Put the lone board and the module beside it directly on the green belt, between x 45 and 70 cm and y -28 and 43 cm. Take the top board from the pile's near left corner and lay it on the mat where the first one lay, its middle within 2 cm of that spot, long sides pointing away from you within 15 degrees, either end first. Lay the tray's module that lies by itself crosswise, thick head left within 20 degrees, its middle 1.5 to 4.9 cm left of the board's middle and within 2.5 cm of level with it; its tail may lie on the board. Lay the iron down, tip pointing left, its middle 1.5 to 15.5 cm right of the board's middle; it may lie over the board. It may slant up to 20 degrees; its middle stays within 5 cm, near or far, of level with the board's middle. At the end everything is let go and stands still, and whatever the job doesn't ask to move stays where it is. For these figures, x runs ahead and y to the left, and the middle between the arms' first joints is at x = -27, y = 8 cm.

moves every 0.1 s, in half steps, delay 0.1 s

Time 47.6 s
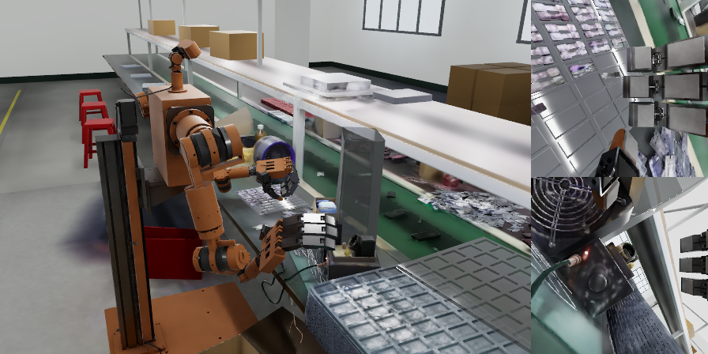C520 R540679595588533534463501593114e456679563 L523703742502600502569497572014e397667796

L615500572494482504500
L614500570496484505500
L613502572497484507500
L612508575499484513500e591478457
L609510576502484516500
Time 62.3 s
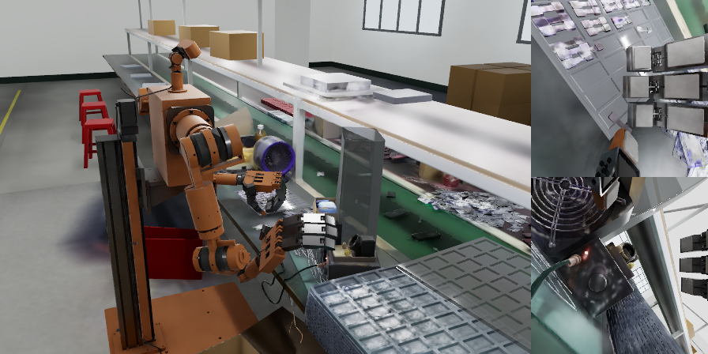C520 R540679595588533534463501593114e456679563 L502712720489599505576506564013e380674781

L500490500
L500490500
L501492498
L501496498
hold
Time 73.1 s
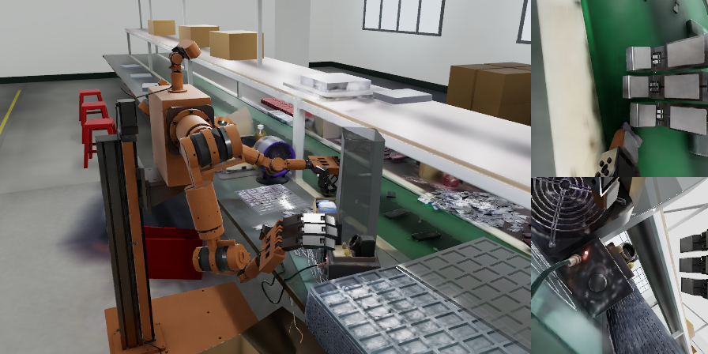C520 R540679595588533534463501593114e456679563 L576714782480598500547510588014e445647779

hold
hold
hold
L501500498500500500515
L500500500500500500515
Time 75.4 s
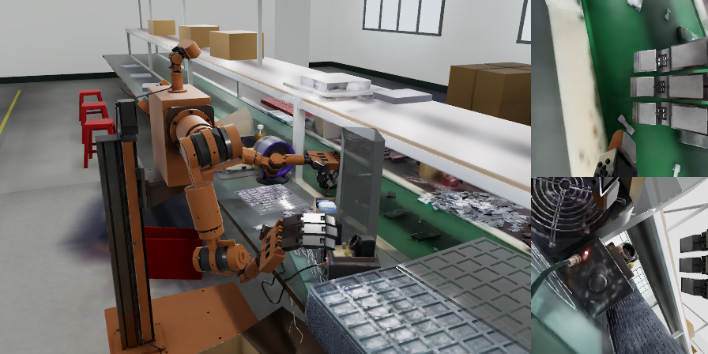C520 R540679595588533534463501593114e456679563 L575707780480598501547509588028e439654778

L480492479498504495528
L460488460495508491506
L441484444494512489500
L424484426492516488500
L413482415491518485500
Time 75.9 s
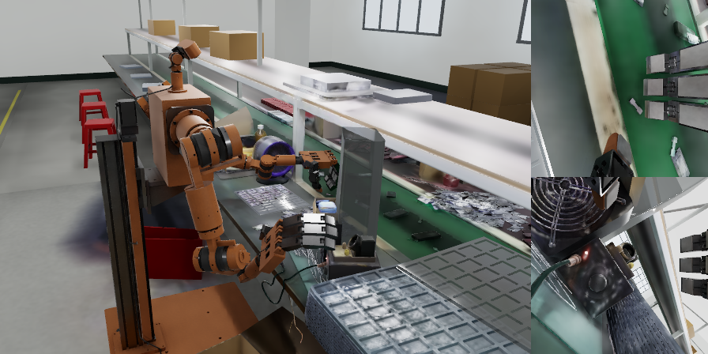C520 R540679595588533534463501593114e456679563 L565702770488599498554508584056e427662780

L408488413492518488500
L405492414497516492500
L419496424497512497500
L430500433498512499500
L450500452498508499500
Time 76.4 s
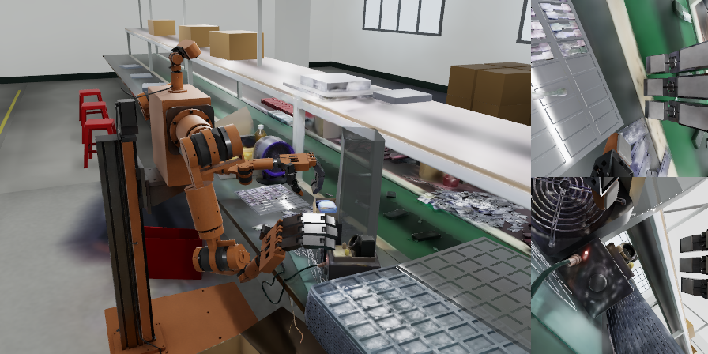C520 R540679595588533534463501593114e456679563 L543699748495600494567507574056e407670784

L469502470500504500500
L473502472502504501500
L471500471502506501500
L452502453501512503500
L436504435503518503500
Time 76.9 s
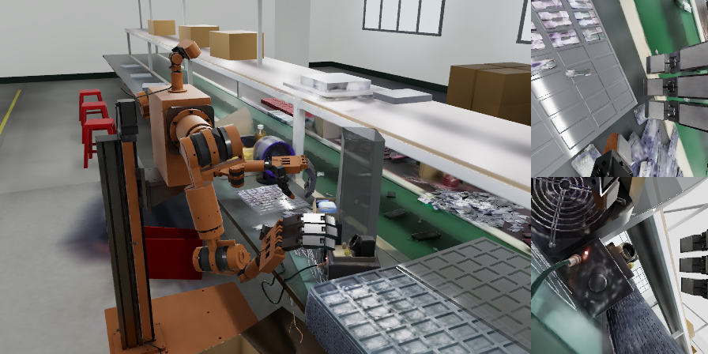C520 R540679595588533534463501593114e456679563 L533699739495600496571506570056e399672784

L422504421508532507500
L414506418513544510500e471494525
L415506416514556508500e509470568
L419506418518564509500
L432506434523562507500
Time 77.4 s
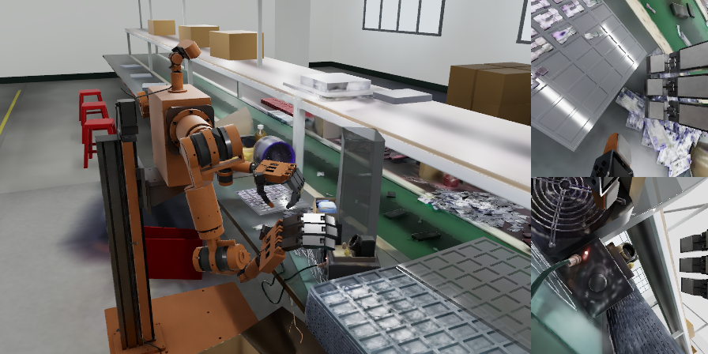C520 R540679595588533534463501593114e456679563 L511701717489599511593506537055e396668792

L443502444522558505500e583430568
L458506459517542500500
L470512466508526501500
L484522481504514500500
L491528490
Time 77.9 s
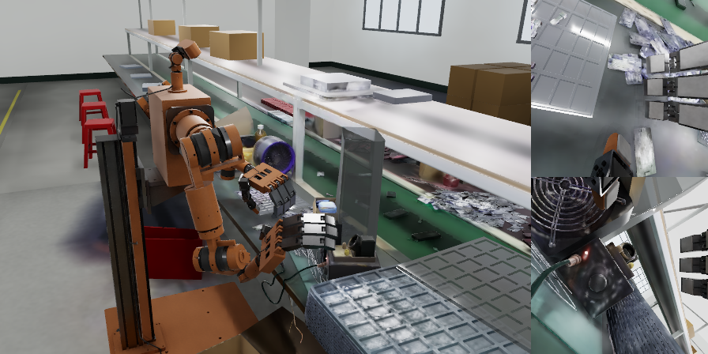C520 R540679595588533534463501593114e456679563 L499704705495596529600506500055e411656806

L493518495
L496504499
hold
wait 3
L500502500
L500504500500498500500
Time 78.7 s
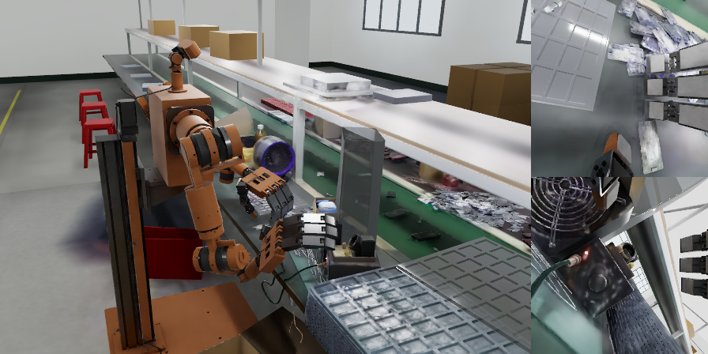C520 R540679595588533534463501593114e456679563 L497707704495595529600506498055e409659804

hold
L498504499
L498504499
L498504499
L500500500
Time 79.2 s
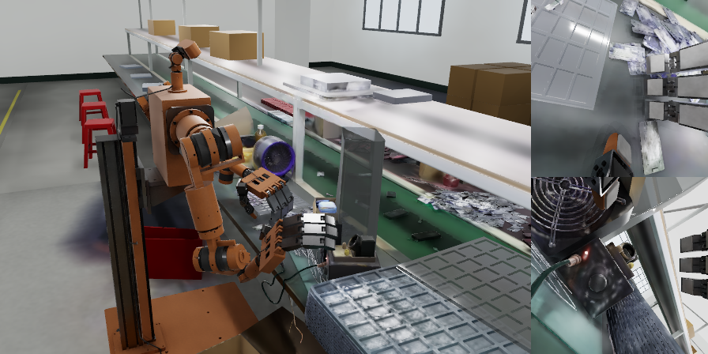C520 R540679595588533534463501593114e456679563 L497708704494595529600506499055e408659803

L500500500
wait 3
L495504496
L491508494
L487506488
L484502485500502500500
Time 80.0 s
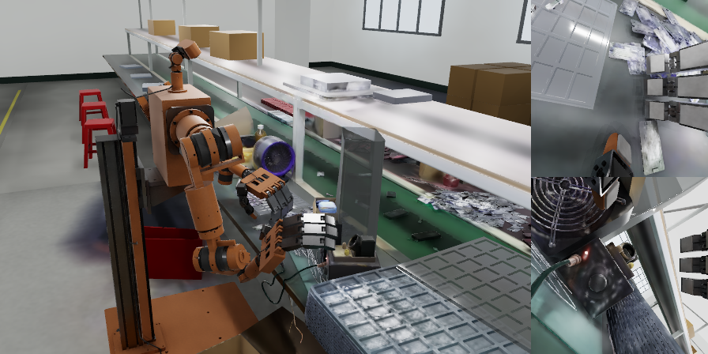C520 R540679595588533534463501593114e456679563 L497708703495595529600505500055e407660803

L483500484500504500500
L480500481499506502500
L484500485
L489500489
L494500493
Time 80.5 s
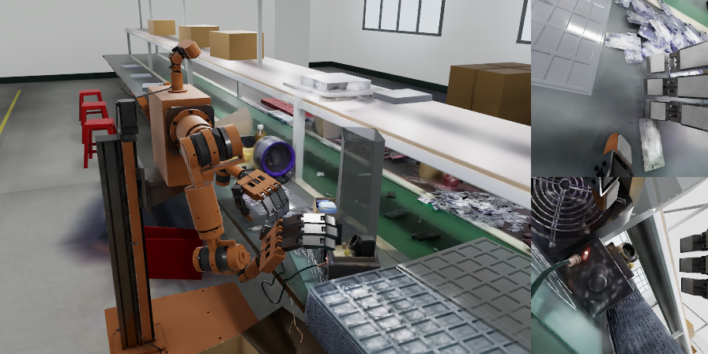C520 R540679595588533534463501593114e456679563 L493709699496595530600506496055e407660802

hold
hold
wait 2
L493502495500502500500
L487504488
L483502484500504500500
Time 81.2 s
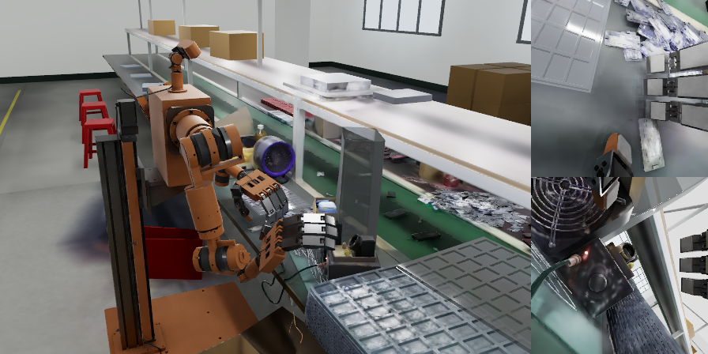C520 R540679595588533534463501593114e456679563 L492709698496595530600505496055e407661802

L479500483
L484500487500504500500
L489502491
L493500495
hold
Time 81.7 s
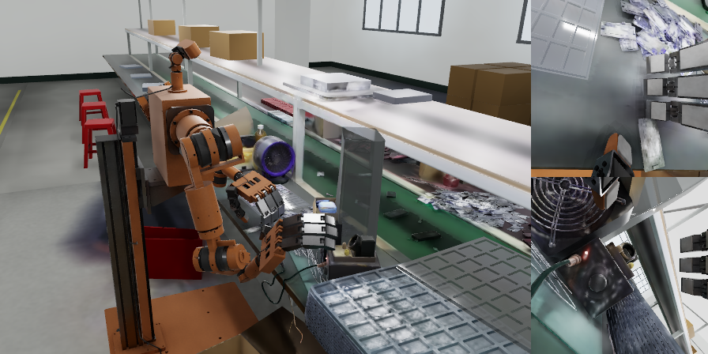C520 R540679595588533534463501593114e456679563 L488709695497595530600505493055e406661801

hold
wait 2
L495502496
L490504492
L487502490
L483502489500502500500
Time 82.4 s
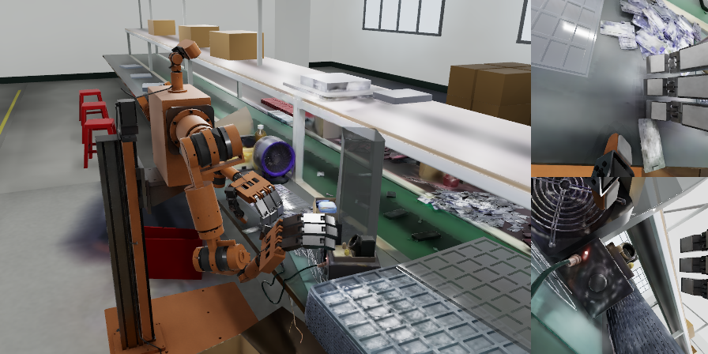C520 R540679595588533534463501593114e456679563 L486709694498595530600504493055e406662801

L487502490
L490500492
L493500495
hold
hold
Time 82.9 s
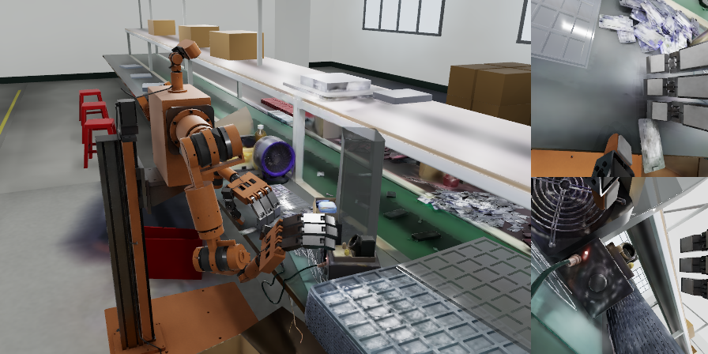C520 R540679595588533534463501593114e456679563 L484709692498595530600505492055e405662801

hold
L496502499
L493500497499502502500
L493500495
L497500497
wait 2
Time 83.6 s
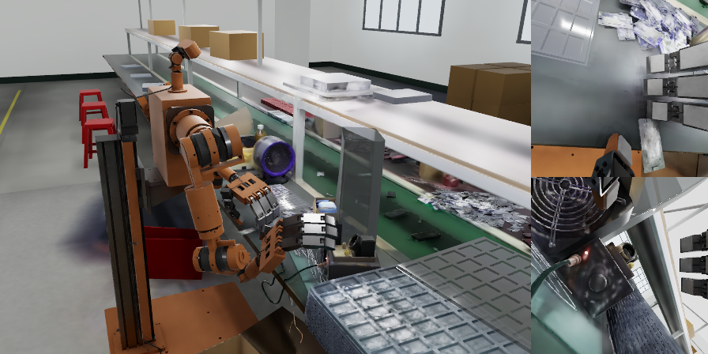C520 R540679595588533534463501593114e456679563 L483709691498595530599505491055e406662801

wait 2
L505498504
L510494506
L507484505501502498500
L504474501501504498500
L498482488500520494500
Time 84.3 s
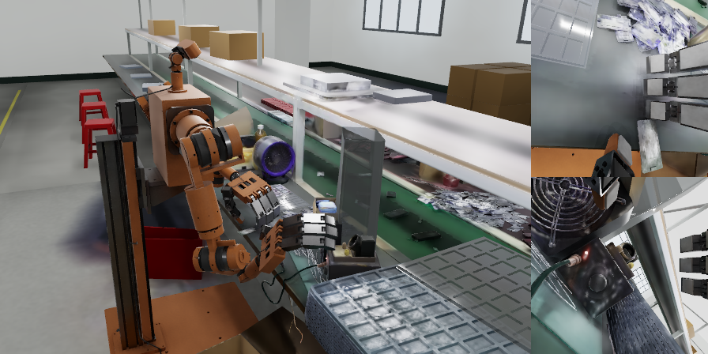C520 R540679595588533534463501593114e456679563 L483707691498595530599506490055e408660802

L493492480502534490500
L481496467501550487500
L479494457498564484500
L477492454495566485500
L477492456493566486500
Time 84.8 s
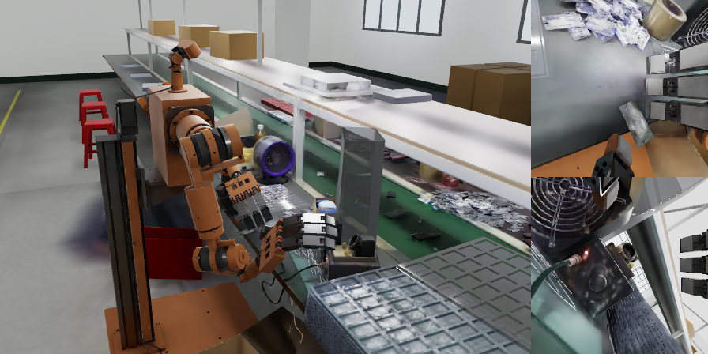C520 R540679595588533534463501593114e456679563 L478706683521594526585495448056e413660798

L487498467494548489500
L492504477496530494500
L496516490499516497500
L498522495
L501514498
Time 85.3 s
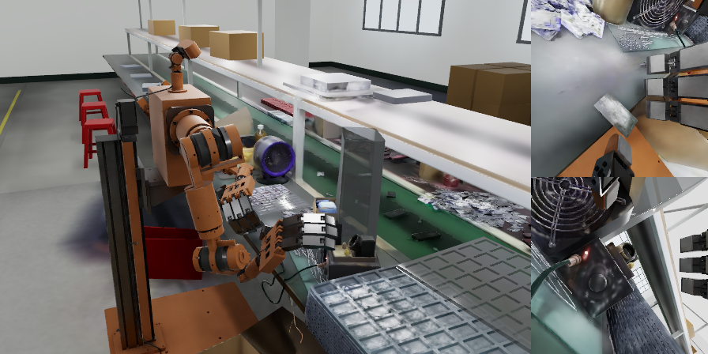C520 R540679595588533534463501593114e456679563 L476708677533593513564488424056e424660790

hold
hold
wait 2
L506508500
L513516499
L507514499500500500496
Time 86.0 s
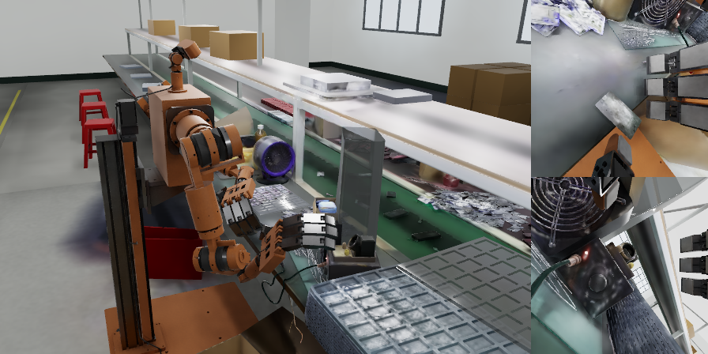C520 R540679595588533534463501593114e456679563 L477710677534593514564488424056e424660789

L501510498
L501506498498500499493
L503502497500500500492
L503500497500500500491
L501498496500500500489
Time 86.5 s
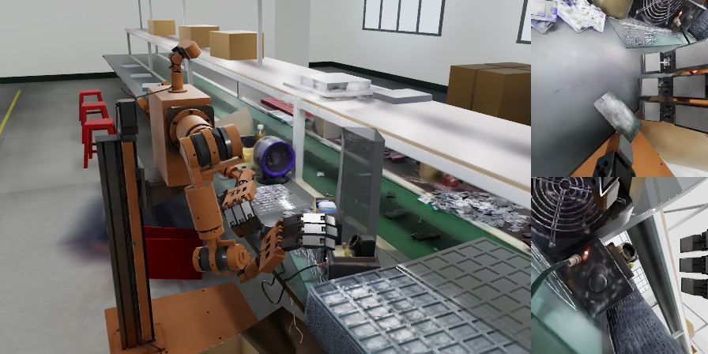C520 R540679595588533534463501593114e456679563 L477712676534593513564487424037e424661787

hold
hold
hold
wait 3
L500496500
L500492500
